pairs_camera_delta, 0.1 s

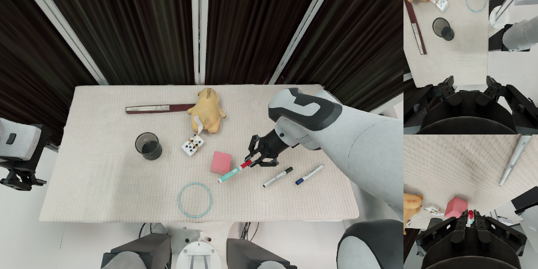R 180 96 763, -55 60 59, 52 79 -33, 15. L -403 79 547, -1 40 92, -5 92 -40, 85. Camera 848, 2 -36 -93

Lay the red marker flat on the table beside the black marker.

R: position x=+28 y=+7 z=+19 rotation rx=-1.1 ry=-4.7 rz=+1.8 grip=-15 | L: position x=+0 y=+0 z=+0
